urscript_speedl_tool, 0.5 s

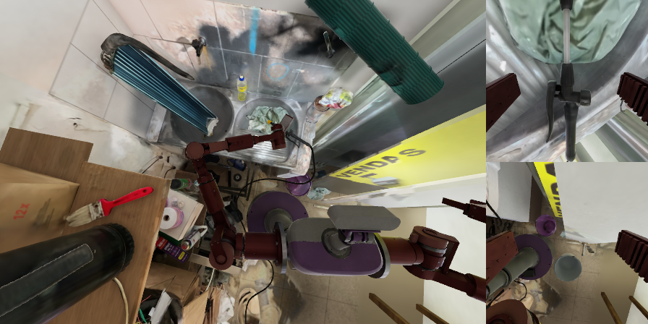R 775 591 -59, 0 96 29, 100 2 -6, 92. L 238 934 337, 33 90 28, 50 -42 76, 92. Camera 981, -1 99 15, 100 1 0

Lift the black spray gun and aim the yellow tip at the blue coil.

speedl(in_tool([0.000, 0.000, 0.000, 0.00, 0.00, 0.00]), a=5) # right
rq_move(0) # right
speedl(in_tool([0.008, -0.002, 0.055, 0.04, -0.08, -0.04]), a=5) # left
rq_move(132) # left
